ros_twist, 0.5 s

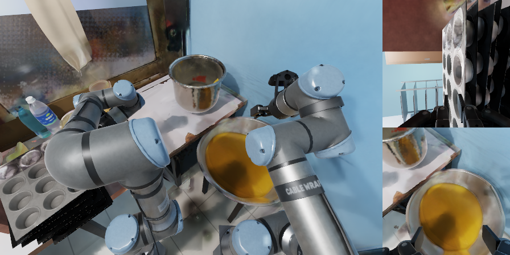R 372 -287 415, 49 -1 -87, -1 -100 1, 88. L 277 447 304, -74 65 -19, 14 -12 -98, 17. Camera -106 -22 911, 64 3 -77, 4 -100 0

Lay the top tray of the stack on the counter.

right_twist: {linear: {x: 0.000, y: 0.000, z: 0.000}, angular: {x: 0.00, y: 0.00, z: 0.00}}
right_gripper: {position: 0.088}
left_twist: {linear: {x: -0.033, y: 0.020, z: -0.032}, angular: {x: 0.11, y: 0.12, z: -0.01}}
left_gripper: {position: 0.017}
